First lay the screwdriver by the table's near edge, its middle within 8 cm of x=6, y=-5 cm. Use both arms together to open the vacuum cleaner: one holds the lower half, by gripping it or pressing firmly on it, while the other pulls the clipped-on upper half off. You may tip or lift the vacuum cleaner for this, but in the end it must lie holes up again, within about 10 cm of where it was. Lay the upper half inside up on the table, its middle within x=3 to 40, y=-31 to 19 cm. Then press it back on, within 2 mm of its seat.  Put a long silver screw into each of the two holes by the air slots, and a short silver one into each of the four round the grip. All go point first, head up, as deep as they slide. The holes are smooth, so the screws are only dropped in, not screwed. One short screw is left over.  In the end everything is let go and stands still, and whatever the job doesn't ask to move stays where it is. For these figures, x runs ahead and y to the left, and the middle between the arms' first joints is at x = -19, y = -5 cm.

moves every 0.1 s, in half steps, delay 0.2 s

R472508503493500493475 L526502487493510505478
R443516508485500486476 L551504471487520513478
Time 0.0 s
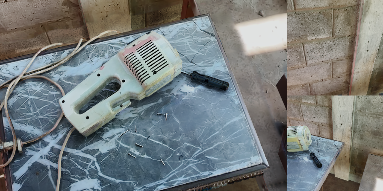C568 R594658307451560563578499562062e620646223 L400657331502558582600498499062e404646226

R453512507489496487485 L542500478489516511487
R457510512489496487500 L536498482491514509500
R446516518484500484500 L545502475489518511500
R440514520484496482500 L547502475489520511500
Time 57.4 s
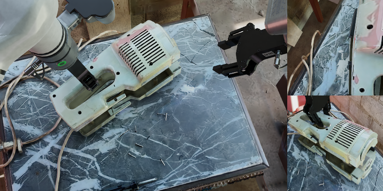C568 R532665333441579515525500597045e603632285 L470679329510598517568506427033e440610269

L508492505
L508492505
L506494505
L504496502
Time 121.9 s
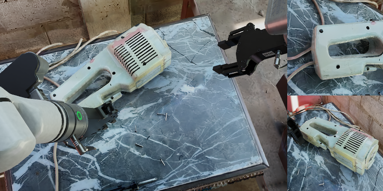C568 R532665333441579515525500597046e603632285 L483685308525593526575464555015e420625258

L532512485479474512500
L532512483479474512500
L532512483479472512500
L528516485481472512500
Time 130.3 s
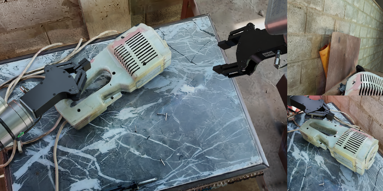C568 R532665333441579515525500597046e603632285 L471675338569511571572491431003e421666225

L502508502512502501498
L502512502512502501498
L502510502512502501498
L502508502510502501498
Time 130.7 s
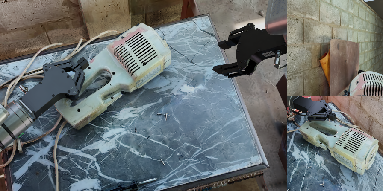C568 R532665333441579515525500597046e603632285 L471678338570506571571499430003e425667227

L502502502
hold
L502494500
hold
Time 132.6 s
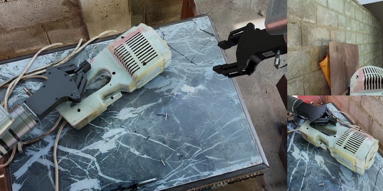C568 R532665333441579515525500597046e603632285 L472681339571503571571503429003e427667230

hold
hold
L502500500500500500514
L502500500500500500508
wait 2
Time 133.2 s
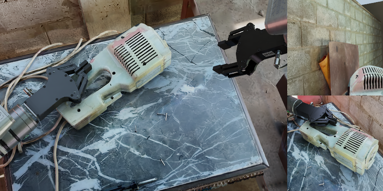C568 R532665333441579515525500597046e603632285 L472681339571503571571502429012e427667230

hold
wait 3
L496476496496500500500
L491452489490498499500
L498462480480496500500
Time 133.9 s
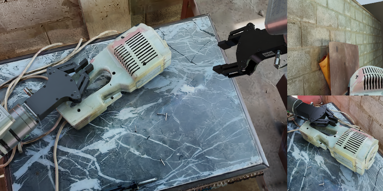C568 R532665333441579515525500597046e603632285 L472680339571504570571500429011e426667228

L513490471468496503500
L521504468465496504500
L517504468467494505500
L519508468467494507505
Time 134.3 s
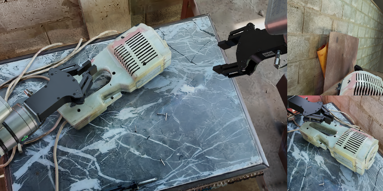C568 R532665333441579515525500597046e603632285 L476676333569519570572482433011e419665223

L517508470467494507505
L519504472469492509500
L519504472469492511500
L521502474469492511500
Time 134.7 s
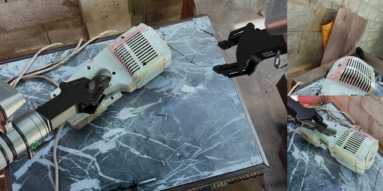C568 R532665333441579515525500597046e603632285 L480679327565539566576464446015e410657222

L521504474469492511500
L523506472470492513500
L523508474469490513500
L523506474469490513500
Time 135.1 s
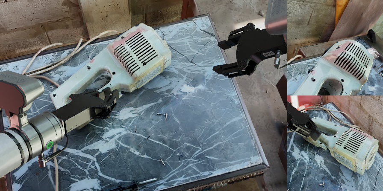C568 R532665333441579515525500597046e603632285 L485680321557558558582456464015e407647231

L523504476469488513500
L523506476470488515500
L523506476470486515500
L525506474470484513500e555464570
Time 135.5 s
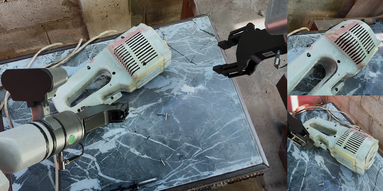C568 R532665333441579515525500597046e603632285 L489683315546575547588456485015e411639245

L527508473470484513500e561466567
L529510471470484515500
L527510473472482515500
L529508471472480515500
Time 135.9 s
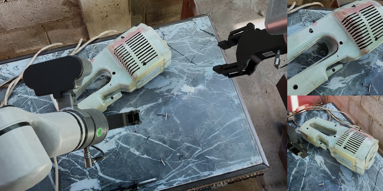C568 R532665333441579515525500597046e603632285 L493685310533588534593463507015e422631258

L529510469472480515500
L531512469474480515500
L530514467474478517500
L530512467478478516500
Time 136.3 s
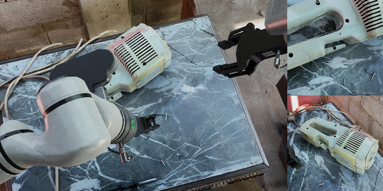C568 R532665333441579515525500597046e603632285 L498688304518596519593476530015e437624267

L527510471483482512500
L521510476485486510500
L511506487491492507500
L507508491495494506500
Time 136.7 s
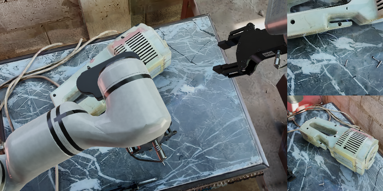C568 R532665333441579515525500597046e603632285 L503690298507599508589490545015e450621270

L503512492493492505500
L503514492493492505500
L505514492493492505500
L505514492493494505500
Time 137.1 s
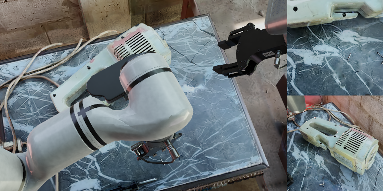C568 R532665333441579515525500597046e603632285 L504692297504600504586495551015e456620271

L505512492495492506500
L503508494498496504500
hold
hold
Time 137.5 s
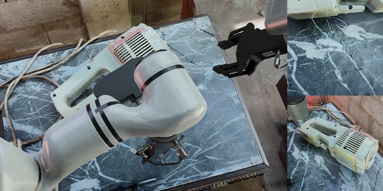C568 R532665333441579515525500597046e603632285 L505695296500600501584499554015e459621271

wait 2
L498510500
L498520500
L500522498
L502518498
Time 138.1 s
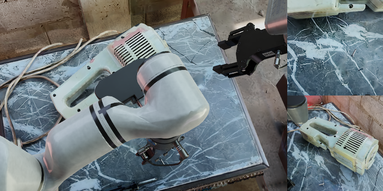C568 R532665333441579515525500597046e603632285 L505696296500600501584500554015e460621270

L502516500
L502516500498498500500
L500514500
L502512500
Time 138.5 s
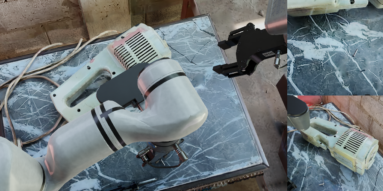C568 R532665333441579515525500597046e603632285 L505700296500600500584500555015e460623270

L502510500
L502508500
L502506500
L502506500500500500486
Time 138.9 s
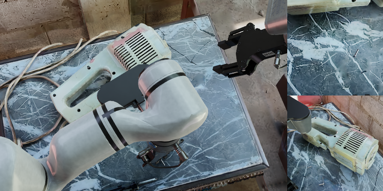C568 R532665333441579515525500597046e603632285 L505701296500600500584500555014e460624270

L500506500500500500487
L498504498498500500495
hold
hold
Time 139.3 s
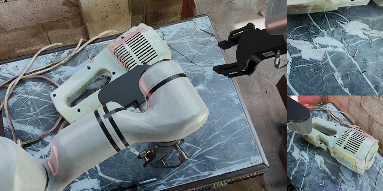C568 R532665333441579515525500597046e603632285 L506701296500600500584500555003e460624270

hold
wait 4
L500480500505508494498
L500456500509518489498
L495452512516524486498
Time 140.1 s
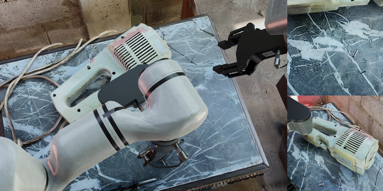C568 R532665333441579515525500597046e603632285 L506700295501600501585499552003e458624270

L488462521520526484498
L483468528520524482498
L481472532522524480498
L481474532524522482498
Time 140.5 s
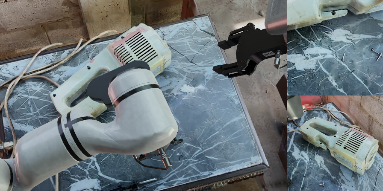C568 R532665333441579515525500597046e603632285 L505692298514598511593483534003e446624269

L481476528524522482498
L481478528524522482498
L479480528526520483498
L481480528526518483498
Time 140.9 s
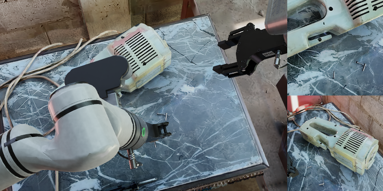C568 R532665333441579515525500597046e603632285 L502688304530593524594467512003e432629264

L481480526526518485498
L481482526528516485498
L481482526530516485498
L481484524530514485498
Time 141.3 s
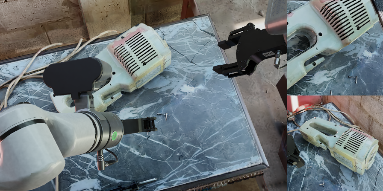C568 R532665333441579515525500597046e603632285 L499684309544582536589457489003e420635255

L481484524530514485498
L481486524530514487498
L479486524530512487498
L481486524530512487498
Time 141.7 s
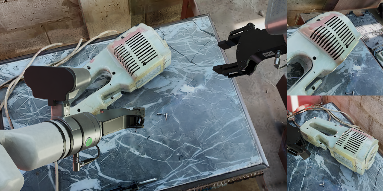C568 R532665333441579515525500597046e603632285 L496680314557568546582454467003e412643243

L481488526530510487498
L481488526531508487498e504546446
L481488526531508487498
L483490526530508487498
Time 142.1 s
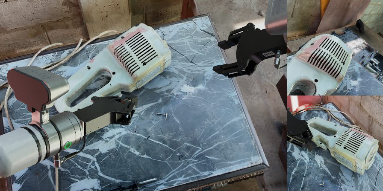C568 R532665333441579515525500597046e603632285 L493677319567551555574460447003e410651232

L481490528531506489498
L481490530531504489498
L481492530531504489498
L481492530531506491498
